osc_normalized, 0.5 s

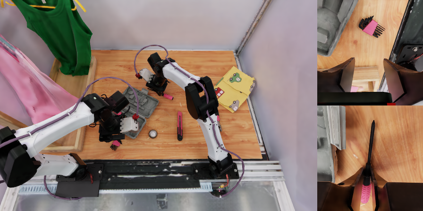R 417 -53 16, 11 25 -96, 93 -37 1, 15. L 145 172 104, -7 -10 -99, -100 -7 7, 54. Camera -101 -30 844, 47 -2 -88, -1 -100 2

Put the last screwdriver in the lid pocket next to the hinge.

[-0.002, 0.006, 0.200, -0.003, 0.004, 0.000, 1.00, -0.302, 0.050, -0.059, 0.122, -0.013, 0.389, -0.23]
